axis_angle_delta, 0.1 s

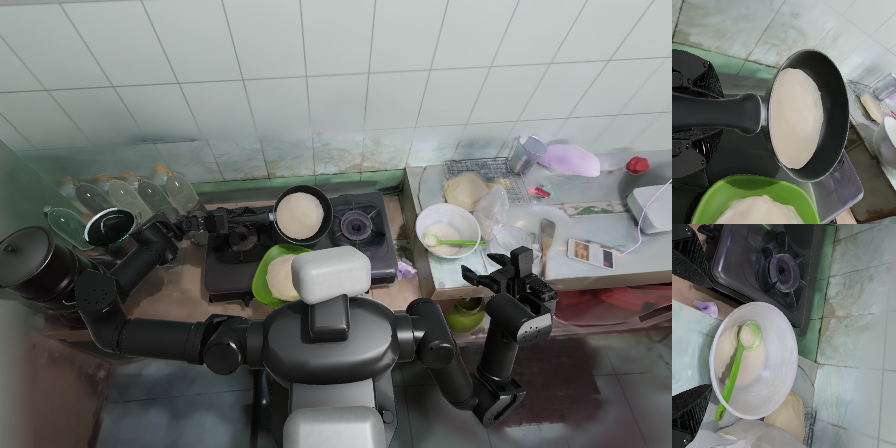R 264 -456 400, 76 28 -59, 34 -94 -1, 92. L 485 254 347, 39 -75 -54, -83 -4 -55, 27. Camera -180 -3 1395, 51 -3 -86, -5 -100 0

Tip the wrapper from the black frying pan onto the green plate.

left position: 0.3 1.3 -0.6; rotation: 0.03 -1.00 -0.03 3.1; gripper: 0.0
